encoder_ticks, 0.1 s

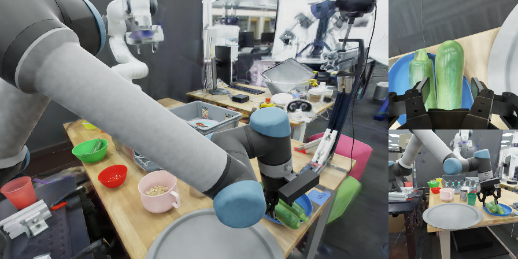R joints -221 -44 86 -145 -85 65, 671 -379 69, 24 -8 -97, -93 26 -26, 54. Camera 255 -545 506, 56 71 -42, 77 -64 -6
-470,1548,3022,393,1087,2787,54

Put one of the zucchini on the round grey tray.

-466,1576,3011,376,1084,2789,54
